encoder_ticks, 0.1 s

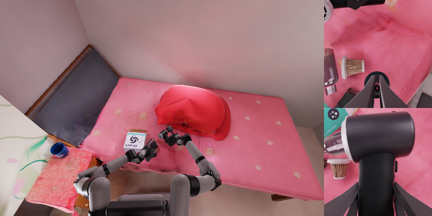R joints -21 46 -28 -102 42 51 -22, 499 -156 96, 33 50 -80, 61 -76 -23, 41. L joints -24 39 -56 -119 30 45 -2, 393 -45 106, 33 -58 -74, -88 -48 -2, 6. Camera -41 -69 1214, 62 -3 -79, -3 -100 2
1804,2570,1726,882,2531,2633,1798,41,1778,2490,1408,689,2394,2565,2020,6

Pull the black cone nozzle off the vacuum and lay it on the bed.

1796,2561,1712,897,2473,2606,1810,0,1790,2464,1393,715,2377,2566,2021,1
